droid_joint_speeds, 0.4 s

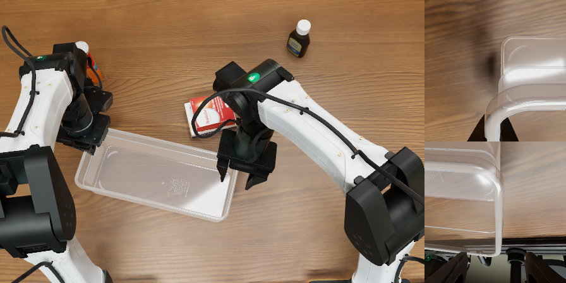R joints 35 112 91 -83 -24 47, 222 -10 138, -39 23 -89, -28 -95 -12, 47. L joints 6 111 82 -72 -4 19, 313 287 89, -19 4 -98, -27 -96 1, 9. Camera 28 37 923, 33 -1 -94, -3 -100 0

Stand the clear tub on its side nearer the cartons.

[-0.01, 0.00, -0.23, 0.23, 0.00, -0.01, 0.53, 0.00, 0.00, 0.00, 0.00, 0.00, 0.00, 1.00]
